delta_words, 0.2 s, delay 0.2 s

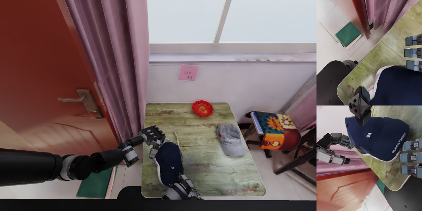R 94 948 248, -40 14 91, 52 -78 35, 105, tips -112 -44 143, -154 -165 131, -127 -185 134, -101 -204 127. L -46 941 430, -37 84 -39, 0 42 91, 114, tips -111 41 144, -162 176 127, -136 197 129, -110 216 121. Base. Camera 1088, 0 75 66, 100 0 0

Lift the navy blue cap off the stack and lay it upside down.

R left 2 down 1 away 3 tipaway 0 close 1t500500500i500500500m500500500r500500500 L right 1 down 2 near 4 tipaway 0t500500500i500500500m501499500r500500500 B500500500
